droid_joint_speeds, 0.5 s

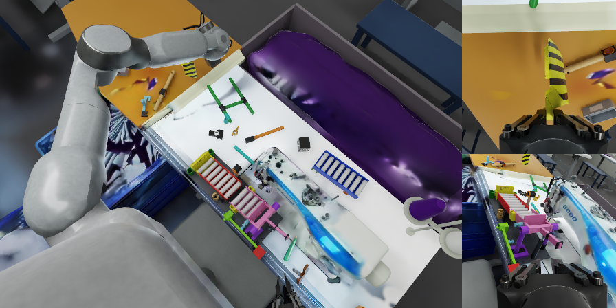R joints 33 -36 -125 136 -1 6 -12, 217 -157 180, 53 62 -58, 85 -39 37, 19. L joints -17 -40 81 -55 28 22 69, 521 651 138, -1 66 -75, -100 -1 1, 12. Camera 137 -34 1086, 24 25 -94, 73 -69 0

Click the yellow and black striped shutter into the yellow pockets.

[0.13, 0.25, 0.07, -0.07, -0.83, 0.46, 0.16, 0.79, -0.24, 0.44, -0.04, -1.06, -0.04, 0.08, 0.20, 1.00]
